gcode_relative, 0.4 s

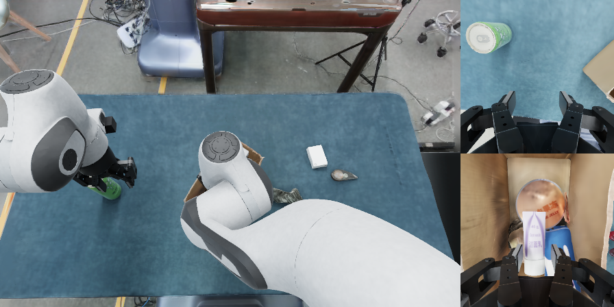R 442 14 118, 0 3 -100, -48 -88 -3, 38. L 423 265 246, -18 -4 -98, 19 -98 0, 57. Camera 245 -16 875, 39 0 -92, 3 -100 1

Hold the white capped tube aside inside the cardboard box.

T1 G91 G1 X-0.1 Y0.1 Z-9.0 A0.0 B0.0 C0.0 S37.8
T2 G91 G1 X0.0 Y0.0 Z0.0 A0.0 B0.0 C0.0 S56.8
